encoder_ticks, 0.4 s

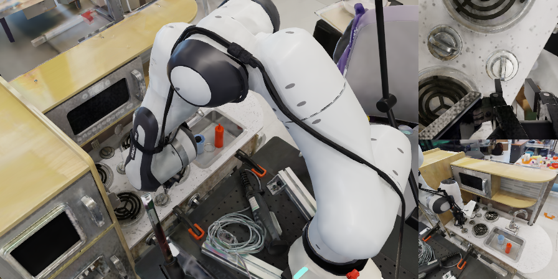R joints 15 43 -2 -129 15 171 -118, 487 92 79, -1 0 -100, -89 -45 1, 32. Camera -54 425 1077, 45 -45 -78, -71 -71 0
2220,2534,2022,576,2216,3990,710,32

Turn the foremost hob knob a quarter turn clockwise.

2220,2593,2026,621,2225,4009,727,32
